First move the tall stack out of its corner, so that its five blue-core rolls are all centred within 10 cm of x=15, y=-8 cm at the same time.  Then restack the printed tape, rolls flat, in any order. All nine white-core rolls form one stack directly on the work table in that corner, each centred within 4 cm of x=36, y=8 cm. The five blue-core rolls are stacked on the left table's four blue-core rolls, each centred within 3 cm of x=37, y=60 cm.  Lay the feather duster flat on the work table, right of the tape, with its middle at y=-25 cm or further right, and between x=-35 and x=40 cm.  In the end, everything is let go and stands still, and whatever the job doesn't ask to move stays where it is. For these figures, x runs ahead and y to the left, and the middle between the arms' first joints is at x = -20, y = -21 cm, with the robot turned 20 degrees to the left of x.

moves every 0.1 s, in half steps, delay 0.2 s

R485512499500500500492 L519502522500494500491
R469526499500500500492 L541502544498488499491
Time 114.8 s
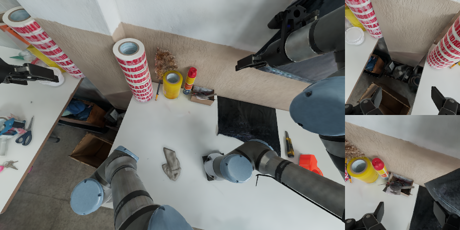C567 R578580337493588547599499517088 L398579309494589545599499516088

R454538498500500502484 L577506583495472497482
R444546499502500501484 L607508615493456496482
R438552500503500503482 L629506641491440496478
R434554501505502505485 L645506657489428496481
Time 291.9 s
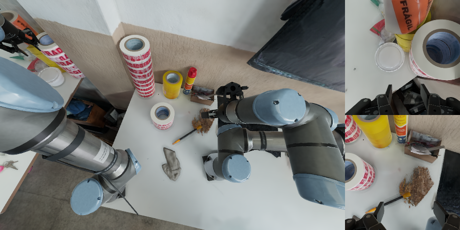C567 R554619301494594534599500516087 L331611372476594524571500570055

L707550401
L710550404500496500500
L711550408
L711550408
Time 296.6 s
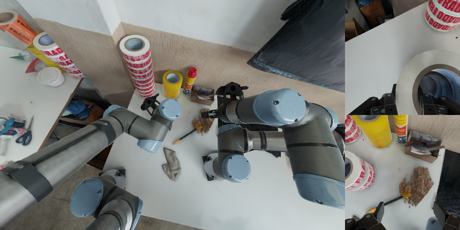C567 R554619301494594534599500516087 L480656307474594522566501575037

L293426564502502500490
L285428566
L281430567502504500490
L280430569
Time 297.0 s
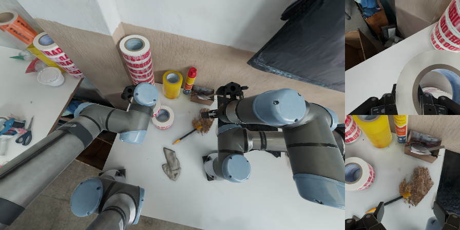C567 R554619301494594534599500516087 L459646315474594522566501575037

L278430572
L278428572502504500490
L278428572
L278428570
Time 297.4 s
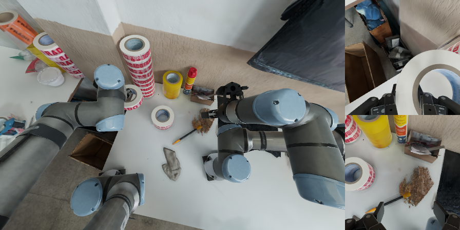C567 R554619301494594534599500516087 L433638323475594522567500574037

L276430570500504500490
L276430570
L276430568
L276430568500504500490
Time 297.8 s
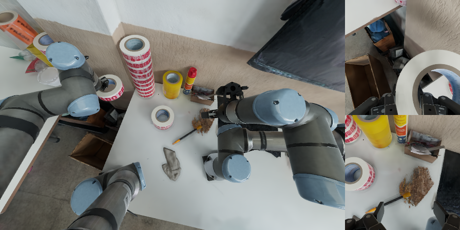C567 R554619301494594534599500516087 L407630332475594523568500573037

L276432568
L276432568500504500490
L276432568
L276432568500504500490
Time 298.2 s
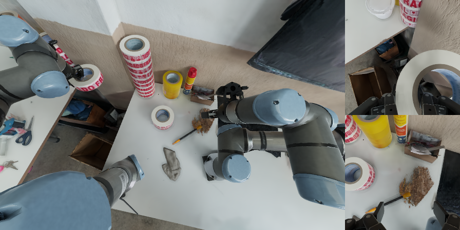C567 R554619301494594534599500516087 L380622340475594523569500572037

L276432570
L276430570502504500490
L282432577
L287434582
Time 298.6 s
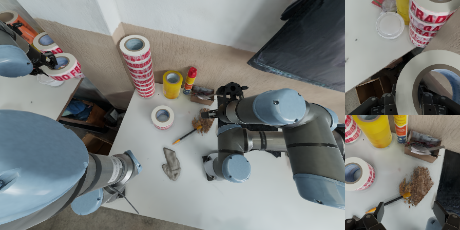C567 R554619301494594534599500516087 L353613349476594523570500571037

L311446605500504500490
L332458627
L375476644
L410488654
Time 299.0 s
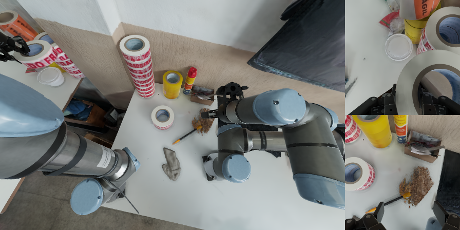C567 R554619301494594534599500516087 L328606359476594524571500571037

L452498647
L483504637
L504508622
L515510609
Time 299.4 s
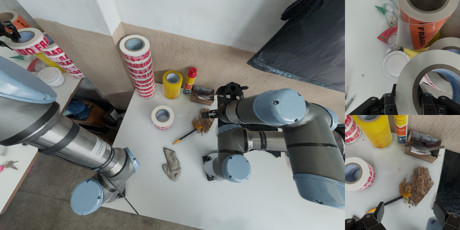C567 R554619301494594534599500516087 L316603377477594524572500570037

L518510596
L520510588
L515508564
L512504542
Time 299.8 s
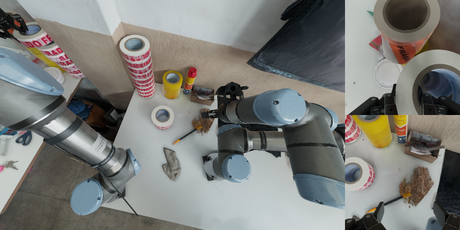C567 R554619301494594534599500516087 L317605390477594524572500570037

L505502523
L503500512
L501500506
hold
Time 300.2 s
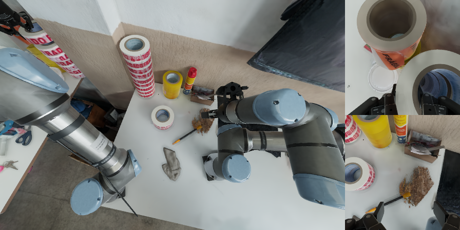C567 R554619301494594534599500516087 L318605396477594524572500570037

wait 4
L498510499
L496522499
L496528499
L498532499
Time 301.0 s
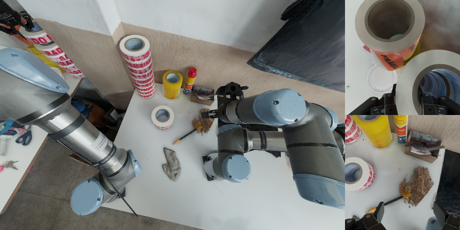C567 R554619301494594534599500516087 L318606397477594524572500570037

L498526499
L498522499
L500514498500502500518
L500510498500502500518
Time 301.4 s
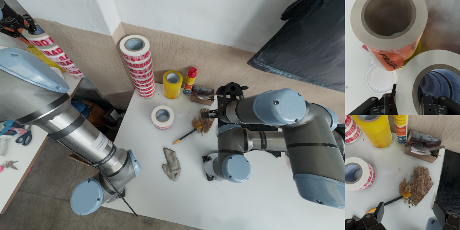C567 R554619301494594534599500516087 L318609397476594524572500570037

L500506498500500500518
L500504498500500500518
L500472498500500500516
L500442498
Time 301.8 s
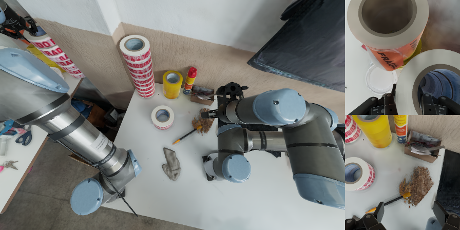C567 R554619301494594534599500516087 L318610397476594524572500569045

L499422480
L497410462
L509426422
L519442387
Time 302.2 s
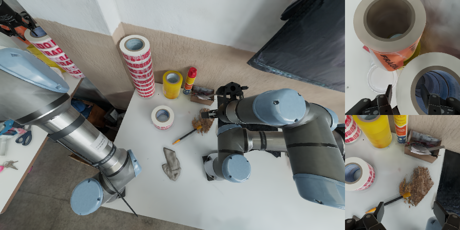C567 R554619301494594534599500516087 L318606397476594524572500570055

L554478362
L588508346502498500500
L625536348
L655554355
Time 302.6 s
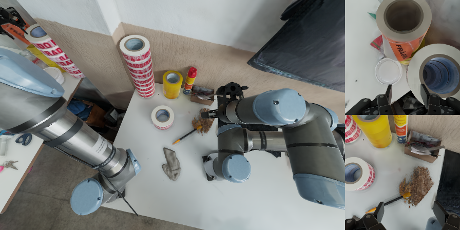C567 R554619301494594534599500516087 L320598385476594524572500570055

L677566371500496500500
L693572384
L702576396
L707578403500496500500
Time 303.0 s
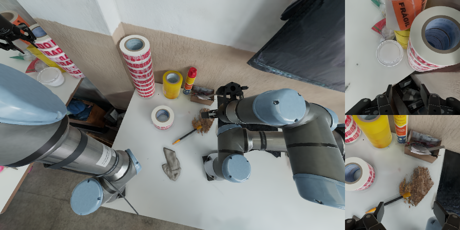C567 R554619301494594534599500516087 L337603368476594524571500570055

L708578407
L711580408
L709580409500496500500
L709580409
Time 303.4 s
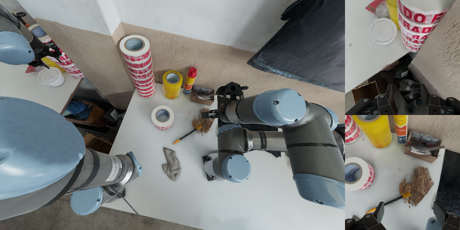C567 R554619301494594534599500516087 L362612357476594524570500571055

L709580411
L709578411500496500500
L709578411
L709578411500496500500
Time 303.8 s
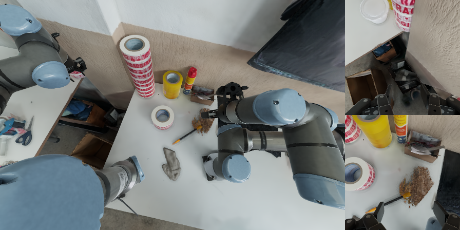C567 R554619301494594534599500516087 L387622346476594524569500572055

L707578409
L707578409500496500500
L707578409
L707578409500496500500
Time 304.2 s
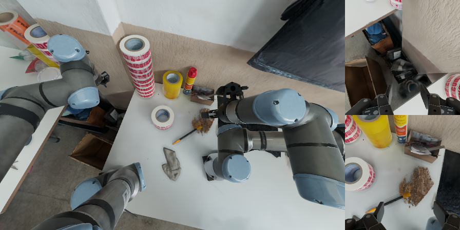C567 R554619301494594534599500516087 L412631336475594523568500573055

L707578409
L707580409500496502500
L707578409
L707580409
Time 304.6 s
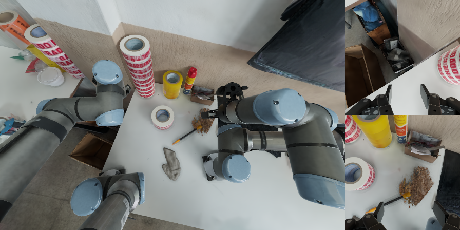C567 R554619301494594534599500516087 L438641326475594523567500574055

L705580411
L703578412
L673568423
L645556436
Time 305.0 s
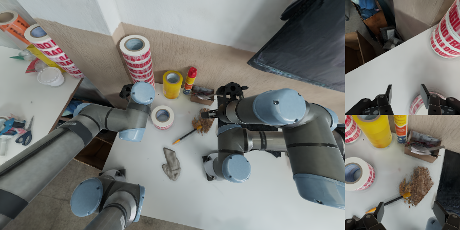C567 R554619301494594534599500516087 L463650315475594523566500575055

L599538457
L561524471
L533512484
L515506492
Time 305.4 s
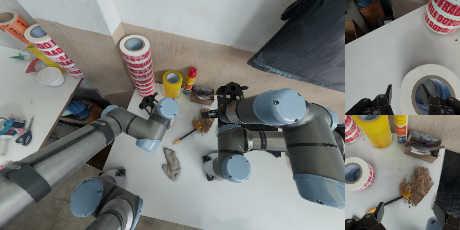C567 R554619301494594534599500516087 L481657307474594523566500575055

L507502496
hold
hold
hold
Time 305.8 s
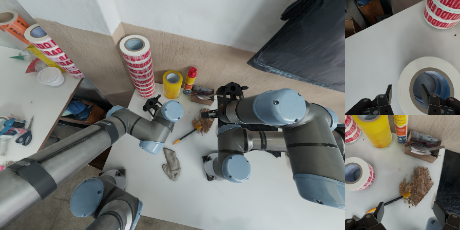C567 R554619301494594534599500516087 L484658306474594523566500575055

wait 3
L498532500500498500500
L500566500
L500584500
L500592500
L500570498
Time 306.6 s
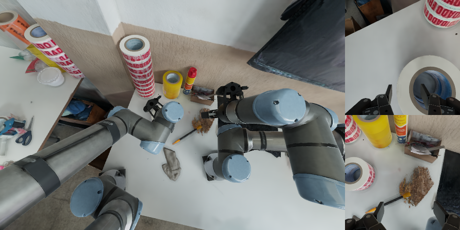C567 R554619301494594534599500516087 L484661306474594523566500575055

L500548498
L500526498500500498460
L500510498500500498460
L500500498500500498460
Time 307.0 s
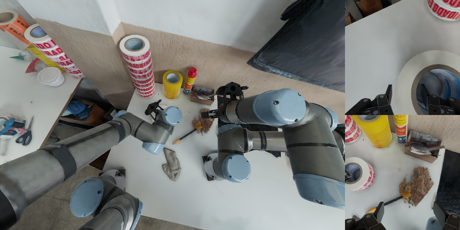C567 R554619301494594534599500516087 L484670306474594523566500576055

L500496500
L486472503500500500460
L471448509500500500463
L428424525500500500463
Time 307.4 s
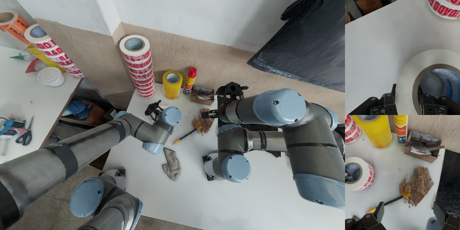C567 R554619301494594534599500516087 L484671306474594522566500576038

L388406540500500500463
L350402551
L325400559502502500490
L309404561
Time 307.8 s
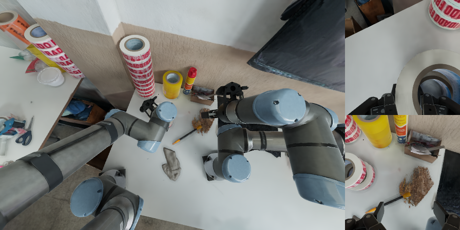C567 R554619301494594534599500516087 L477663308474594522566500575038

L301406562
L297406563500504500490
L295406564
L294404566
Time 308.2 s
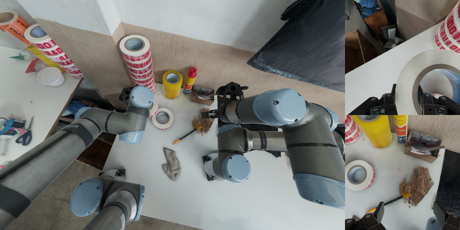C567 R554619301494594534599500516087 L455651316474594522566500575038

L293404564
L291404565502504500490
L291404565
L291404565
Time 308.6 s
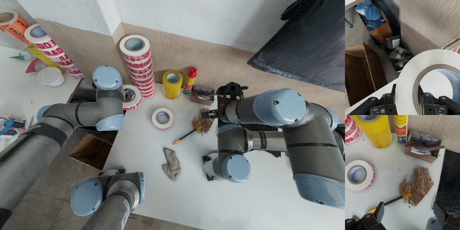C567 R554619301494594534599500516087 L430641324475594522567501574038

L292404567
L292406567500504500490
L292408567
L291408565
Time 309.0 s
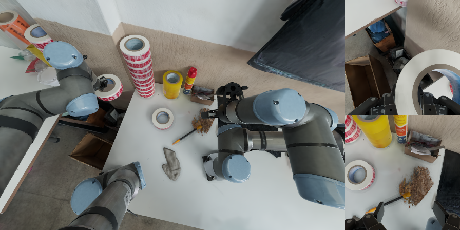C567 R554619301494594534599500516087 L406629332475594523568500573038

L291408565500504500490
L293408564
L293408564
L294408566502504500490
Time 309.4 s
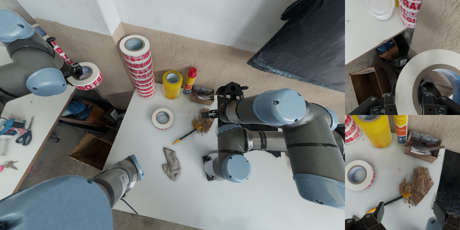C567 R554619301494594534599500516087 L381618340476594523569500572038

L292408567
L292408567
L292408567502504500490
L297414574
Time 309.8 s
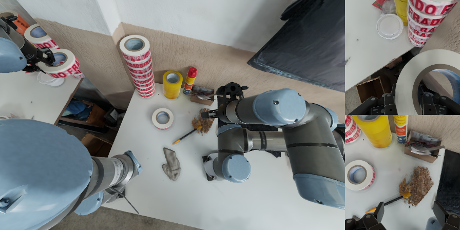C567 R554619301494594534599500516087 L356607348476594523570500571038

L303422580
L325440606
L347456630500502500490
L388474645
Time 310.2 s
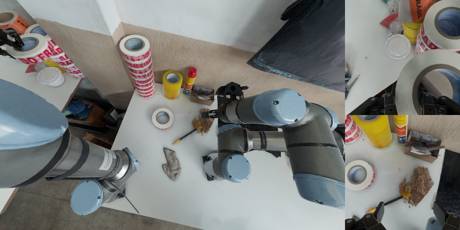C567 R554619301494594534599500516087 L332597357476594524571500571038

L423488653
L462498644
L490504634
L507508618
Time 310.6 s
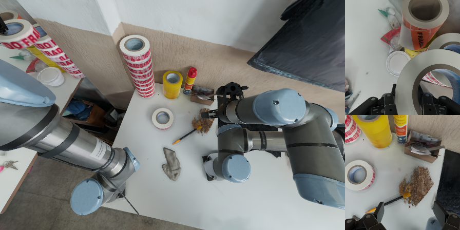C567 R554619301494594534599500516087 L316593373477594524571500570038

L517510607
L520510594
L521510583
L516508562
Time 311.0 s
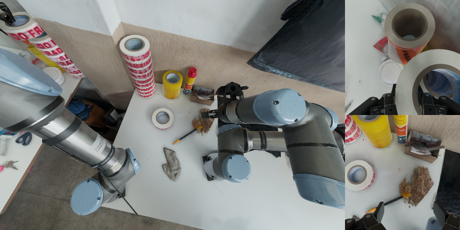C567 R554619301494594534599500516087 L316594388477594524571500570038

L511506540
L507502523
L503500512
L501500506
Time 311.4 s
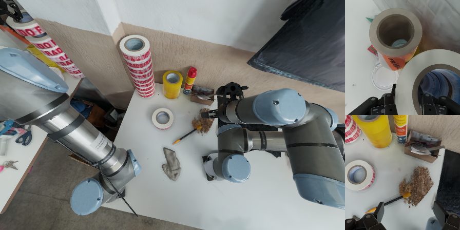C567 R554619301494594534599500516087 L318595396477594524571500570038

hold
hold
hold
hold
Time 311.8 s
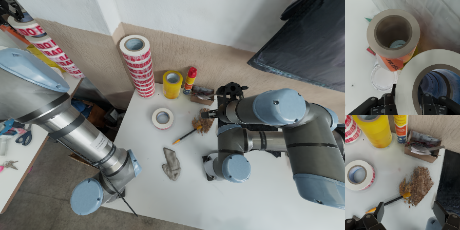C567 R554619301494594534599500516087 L318595397477594524571500570038

hold
L500512500
L498524499
L498530499
L500530498
L500522498
L500514498
L500508498500502502517
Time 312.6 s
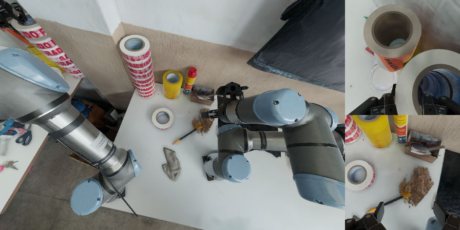C567 R554619301494594534599500516087 L318599397477594524571500570038

L500504498500502502517
L501502496500502500517
L501502496500500500517
L501472496500500500516
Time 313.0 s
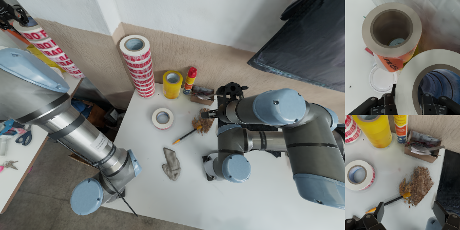C567 R554619301494594534599500516087 L318600397476594524572500570038

L500442498
L500422482
L498410466
L506430429
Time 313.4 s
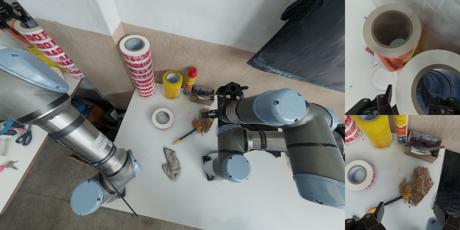C567 R554619301494594534599500516087 L318597397476594525572500570055

L515444396
L548476370
L577512355
L612544355500498500500
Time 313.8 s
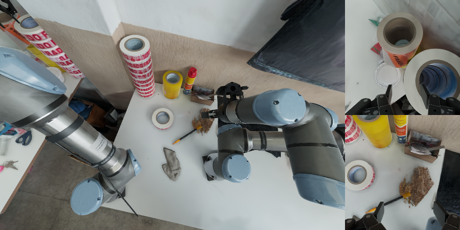C567 R554619301494594534599500516087 L319588390476594524572500570055

L638566359
L662584374
L678592389500496500500
L689596401
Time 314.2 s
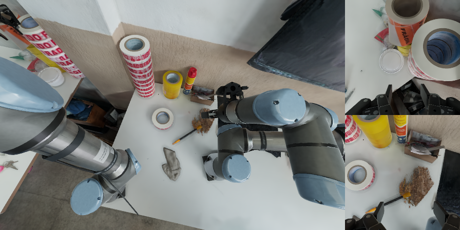C567 R554619301494594534599500516087 L330592373476594524572500570055

L692598408
L696600414500496500500
L696600416
L696600416
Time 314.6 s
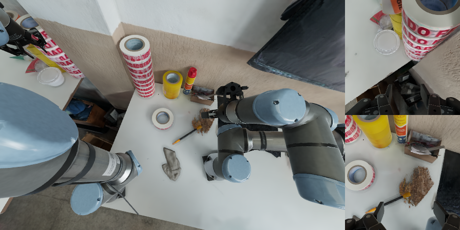C567 R554619301494594534599500516087 L352603361476594524571500571055

L696600418500496500500
L696600418
L696598418
L696598416500496500500
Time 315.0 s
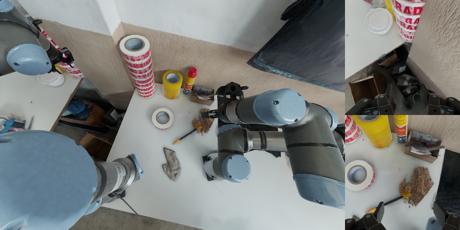C567 R554619301494594534599500516087 L376615351475594524570500572055

L696598416
L696598416500496500500
L694598416
L694598416500496500500
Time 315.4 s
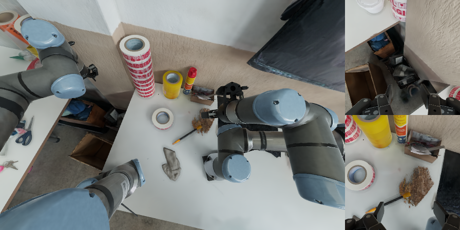C567 R554619301494594534599500516087 L400626341475594524569500573055

L694598416
L694598416
L694598416500496500500
L694598414
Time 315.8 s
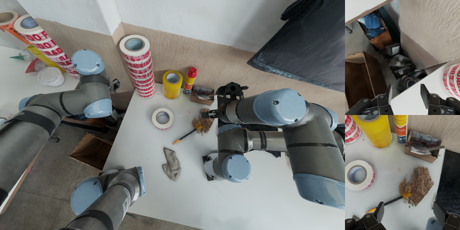C567 R554619301494594534599500516087 L423638332475594523568500574055

L694600414
L696600414
L696600414498496500500
L692598417
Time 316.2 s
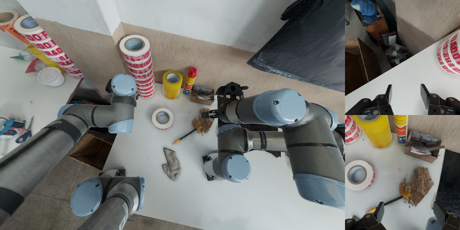C567 R554619301494594534599500516087 L447650322475594523567500574055

L690596417
L662584428
L636570440
L591546460
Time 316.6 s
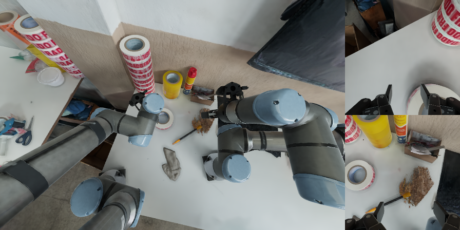C567 R554619301494594534599500516087 L470662312475594522566500575055

L556528477
L530516487
L515508494
L508504498
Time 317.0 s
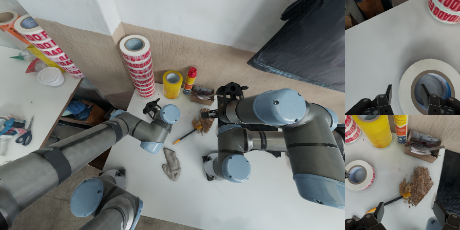C567 R554619301494594534599500516087 L483668306474594522566500575055

L504502501
hold
hold
hold
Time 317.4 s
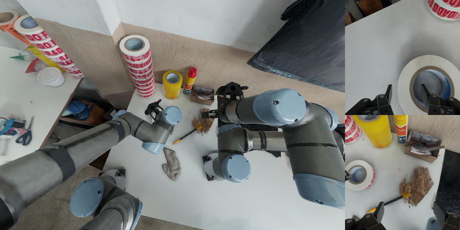C567 R554619301494594534599500516087 L484669306474594522566500576055

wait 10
L500516500
L498532500
L498550500
L498562500
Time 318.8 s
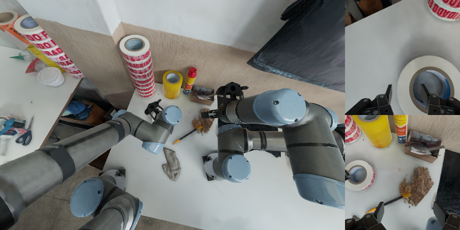C567 R554619301494594534599500516087 L484669306474594522566500576055

L498570500
L500572500
L500558500
L500542500
